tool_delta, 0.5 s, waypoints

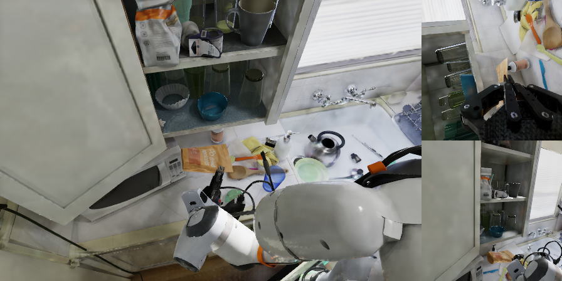R 36 733 383, 29 29 91, -21 95 -24, 1. Camera 1046, 0 82 57, 100 0 0

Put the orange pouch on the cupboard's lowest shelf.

R518332541505475507499
